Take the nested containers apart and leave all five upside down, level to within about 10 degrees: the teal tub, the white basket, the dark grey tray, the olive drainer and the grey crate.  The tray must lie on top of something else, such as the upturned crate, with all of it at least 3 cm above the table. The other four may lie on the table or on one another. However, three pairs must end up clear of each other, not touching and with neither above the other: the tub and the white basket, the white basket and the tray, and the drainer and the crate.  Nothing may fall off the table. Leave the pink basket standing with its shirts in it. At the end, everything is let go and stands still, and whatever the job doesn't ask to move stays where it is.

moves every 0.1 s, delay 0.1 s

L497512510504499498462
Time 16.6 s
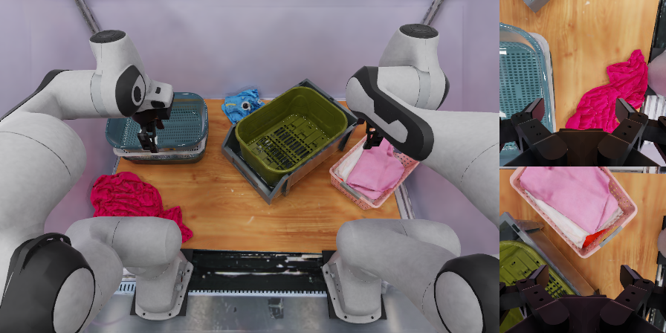C560 R582666371502600499500499400085e578581253 L428669370501600495500495400085e426581255

L495523519508499496462
L494528521509499496462
L491538521507499496477
L491540520505499497494
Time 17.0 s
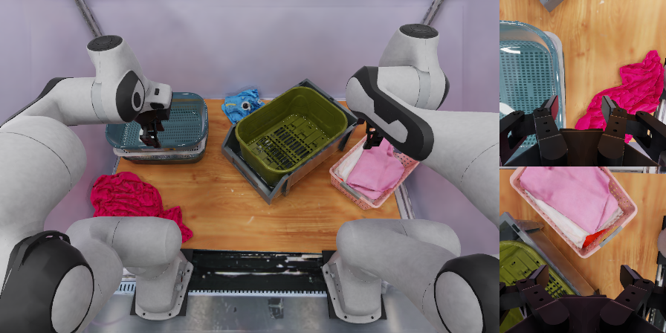C560 R582666371502600499500499400085e578581253 L426673376503600505502505400047e426580256

L492539521503500498500
L494530515
L493527513499501500500
L493523512
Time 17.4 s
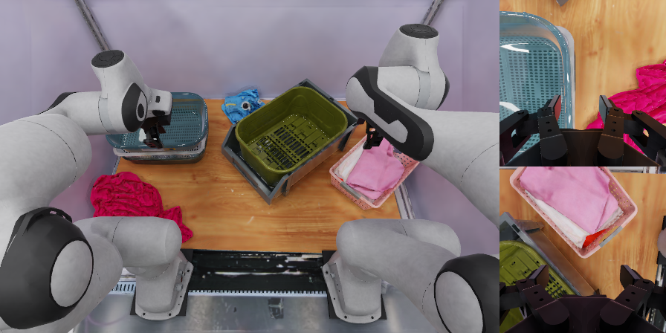C560 R582666371502600499500499400085e578581253 L425681380503600509503509400047e425578262

L492521511498500501500
L491520510
L492518509498500502500
L492516509498501502500
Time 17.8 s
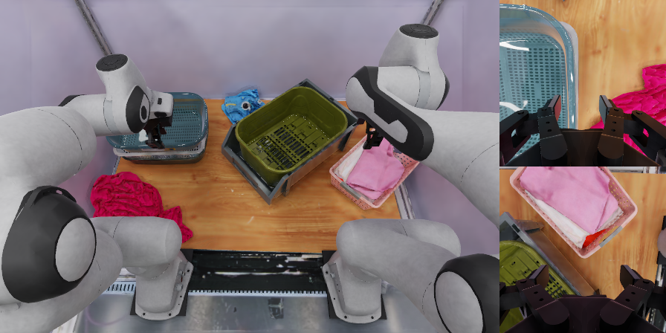C560 R582666371502600499500499400085e578581253 L424686383503600509504509400047e425576267

L492515509498501503500
L492514509498501503500
L491514509498501504500
L492511508498501503500
